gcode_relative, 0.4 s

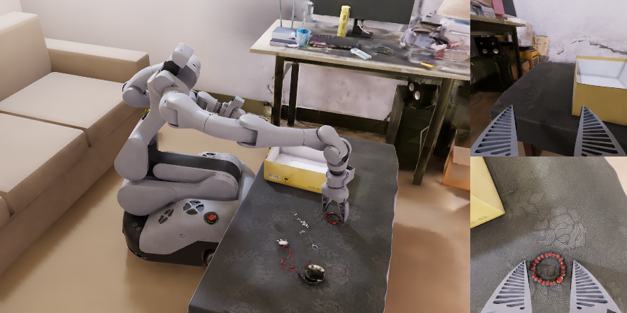R 658 -255 22, 9 11 -99, 78 -63 0, 84. L 331 264 100, 93 1 -38, 1 -100 0, 119. Base. Camera 437 -1635 1221, -11 82 -56, 99 13 0

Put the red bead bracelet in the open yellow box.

T1 G91 G1 X1.9 Y-0.4 Z-1.5 A-0.1 B-0.4 C0.0 S85.1
